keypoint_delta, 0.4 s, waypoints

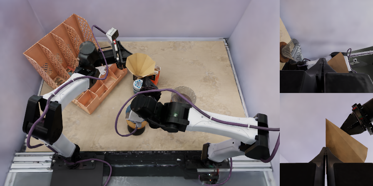R 22 634 405, -27 40 88, -84 -54 -1, 0. L -5 618 495, 97 -8 21, -4 -98 -18, 0. Camera 966, 0 88 48, 100 0 0

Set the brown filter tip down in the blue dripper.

R500501497512504500510508500 L495506492499506507498506507
